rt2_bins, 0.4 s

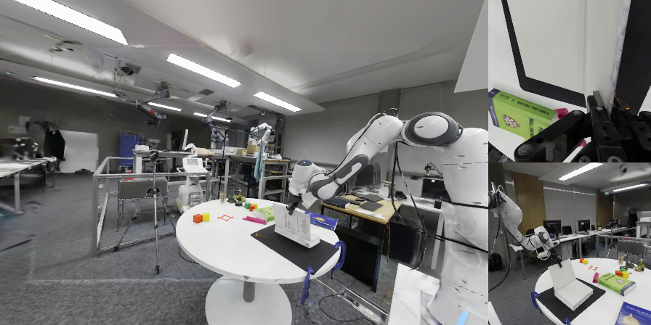R 618 38 210, 30 -30 -91, -1 95 -32, 4. Camera 149 871 547, 74 -67 -7, -67 -74 8

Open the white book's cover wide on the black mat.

0 128 153 102 86 127 128 255
